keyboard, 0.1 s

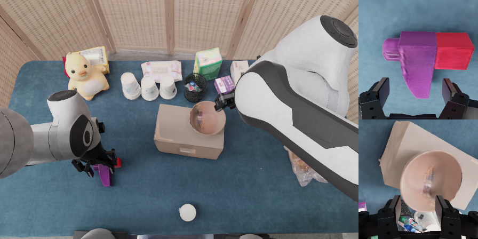R 139 572 264, -32 95 6, -91 -29 -31, 41. L -263 796 112, 8 89 -45, 98 1 19, 61. Camera 848, 1 93 36, 100 -1 0

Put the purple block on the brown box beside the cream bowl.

R> a8 r4 w2 i3 q5 j1 z6 L> f4 s2
